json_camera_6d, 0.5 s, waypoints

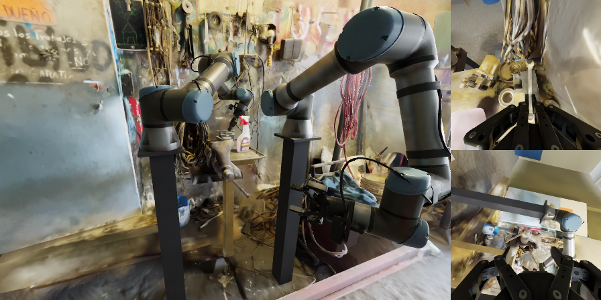R 219 159 637, -84 -16 53, -11 -89 -44, 88. L 32 -162 1471, -50 85 19, -13 -29 95, 9. Camera 394, 0 -96 -29
{"right": {"position": [0.219, 0.159, 0.637], "rotation": [-0.538, 0.431, -0.724, -0.115, -0.889, -0.444], "gripper": 0.088}, "left": {"position": [0.032, -0.162, 1.471], "rotation": [-0.858, -0.448, -0.252, -0.129, -0.286, 0.949], "gripper": 0.009}}

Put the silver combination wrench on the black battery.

{"right": {"position": [0.219, 0.159, 0.637], "rotation": [-0.536, 0.432, -0.726, -0.115, -0.889, -0.444], "gripper": 0.088}, "left": {"position": [0.032, -0.159, 1.472], "rotation": [-0.858, -0.447, -0.252, -0.129, -0.287, 0.949], "gripper": 0.000}}
